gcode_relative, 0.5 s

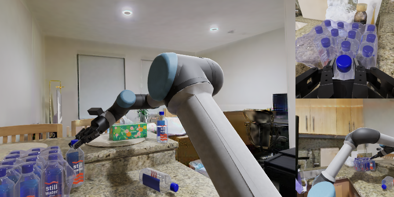R 748 142 191, -1 87 -50, 100 0 -1, 34. Camera 35 426 357, 71 -70 2, -70 -71 -2

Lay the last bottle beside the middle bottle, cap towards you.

G91 G1 X-20.4 Y-11.2 Z2.6 A-0.6 B-0.6 C0.3 S0.0
